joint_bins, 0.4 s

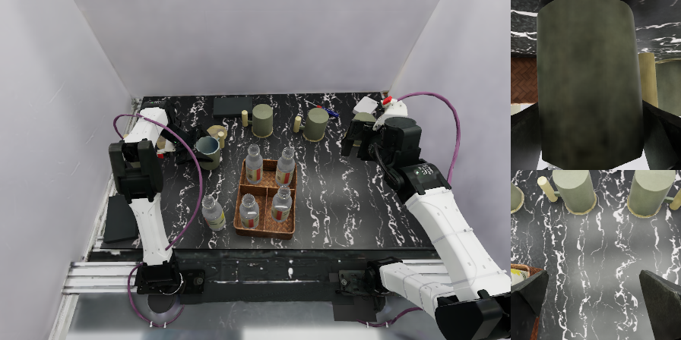R joints 12 63 60 -26 8 12, 343 -249 257, 89 3 -46, -2 -100 -9, 90. L joints 4 128 108 -72 31 -85, 430 221 86, 0 -54 -84, 100 0 0, 81. Camera -98 44 853, 50 1 -86, 1 -100 -1

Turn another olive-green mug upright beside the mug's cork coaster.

128 128 128 128 128 128 253 128 129 123 134 129 128 255
